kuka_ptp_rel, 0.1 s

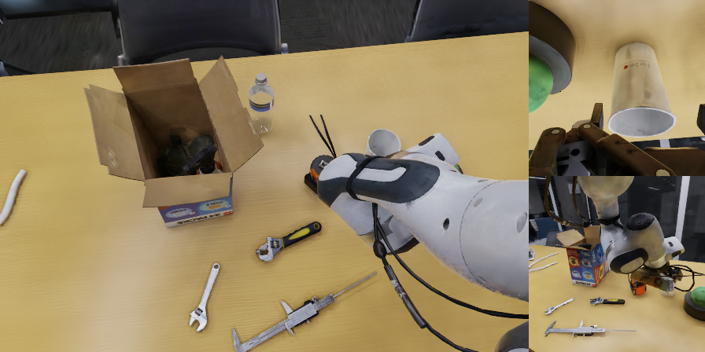R joints -11 29 13 -126 46 199 -39, 664 -78 117, 59 -12 -80, 21 98 1, 88. Camera 259 229 866, 46 -3 -89, -7 -100 0

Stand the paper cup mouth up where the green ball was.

PTP_REL {A1 0.08, A2 1.27, A3 -0.15, A4 1.22, A5 -0.21, A6 0.05, A7 -0.05}
GRIP(88.4)
